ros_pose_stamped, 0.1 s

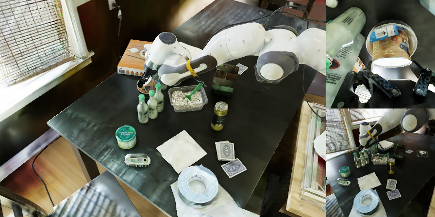R 879 -35 95, 42 -11 -90, 1 99 -11, 88. Camera 356 819 955, 30 -61 -73, -90 -44 0
pose: {position: {x: 0.8786, y: -0.0348, z: 0.0947}, orientation: {x: -0.006, y: 0.975, z: -0.055, w: 0.216}}
gripper: {position: 0.0879}

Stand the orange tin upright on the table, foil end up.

pose: {position: {x: 0.8798, y: -0.0369, z: 0.0839}, orientation: {x: 0.000, y: 0.978, z: -0.043, w: 0.204}}
